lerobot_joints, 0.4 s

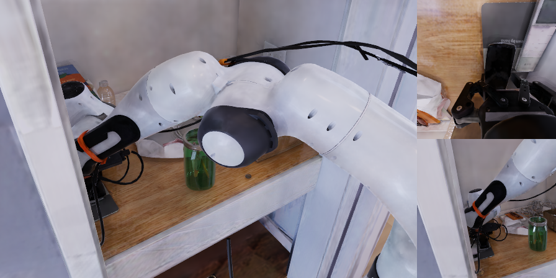R joints 30 64 -9 -64 1 139 31, 746 322 21, 21 -1 -98, 6 100 0, 76. Camera -81 509 756, 64 -48 -60, -60 -80 0
{"j1.pos": 30.1, "j2.pos": 64.3, "j3.pos": -8.6, "j4.pos": -64.0, "j5.pos": 1.0, "j6.pos": 138.7, "j7.pos": 30.8, "grip.pos": 87}

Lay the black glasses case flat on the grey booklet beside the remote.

{"j1.pos": 31.0, "j2.pos": 50.8, "j3.pos": -8.8, "j4.pos": -77.1, "j5.pos": -0.1, "j6.pos": 137.9, "j7.pos": 30.5, "grip.pos": 86}
